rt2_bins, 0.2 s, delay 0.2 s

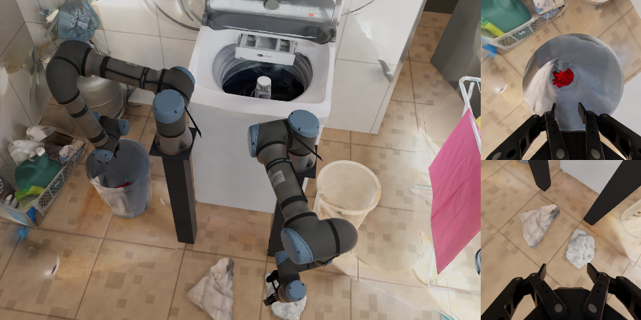R -378 -257 352, 26 18 -95, 63 -77 2, 87. L 142 648 452, 2 -6 -100, 77 -63 5, 50. Camera -1080 -152 2264, 59 7 -80, 15 -99 3

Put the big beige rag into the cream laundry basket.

0 120 148 104 126 131 128 0 128 128 128 128 128 128 110
